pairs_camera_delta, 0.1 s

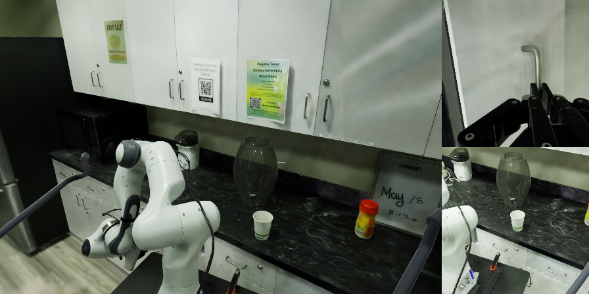R -351 506 1361, 57 28 77, -37 93 -7, 9. Camera 841, 0 -93 -36

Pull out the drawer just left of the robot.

position x=-9 y=+5 z=-16 rotation rx=-0.1 ry=+0.6 rz=+0.2 grip=+24
